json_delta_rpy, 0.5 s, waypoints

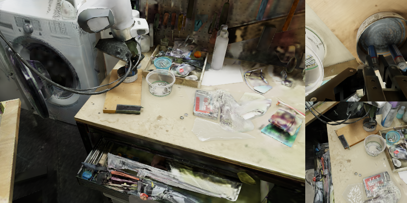R 685 52 69, 17 12 -98, -59 81 0, 14. Camera 505 -723 617, 24 69 -68, 95 -32 1

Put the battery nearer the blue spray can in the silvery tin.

{"arm": {"rotation": {"roll": 0.0, "pitch": 0.0, "yaw": 0.2}, "grip": 0.27}}
